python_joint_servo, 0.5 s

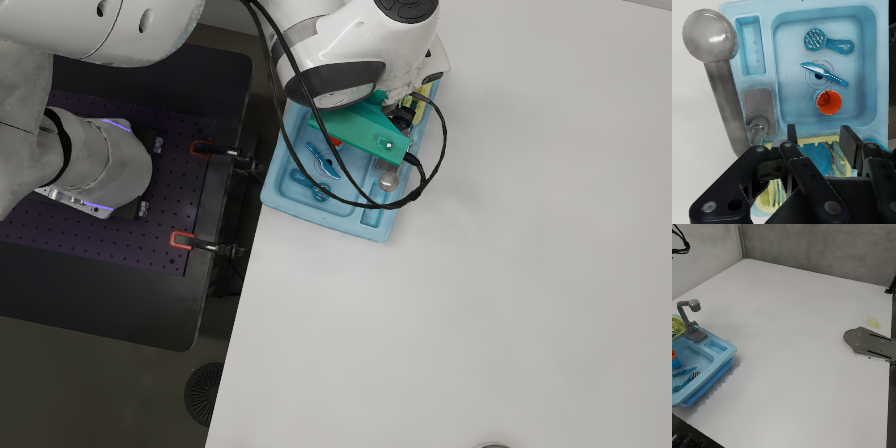R joints -3 5 23 -140 -12 139 -45, 436 150 260, -5 -11 -99, -97 24 2, 44. Camera 434 -72 1053, -1 6 -100, 98 20 0
arm.servo_j([-0.053, 0.086, 0.409, -2.446, -0.210, 2.435, -0.785])
arm.gripper.move(0.044)

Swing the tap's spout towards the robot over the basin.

arm.servo_j([-0.111, 0.112, 0.409, -2.268, -0.081, 2.372, -1.069])
